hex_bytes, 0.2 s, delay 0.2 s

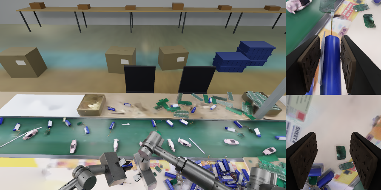R 9 794 246, 0 100 1, -43 -1 90, 37. L -78 810 321, 61 70 37, 50 2 -87, 22. Base. Camera 890, 0 66 75, 100 0 0

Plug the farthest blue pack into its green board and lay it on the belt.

80080080080080080085983C76B83681681E7F6FFF800800800
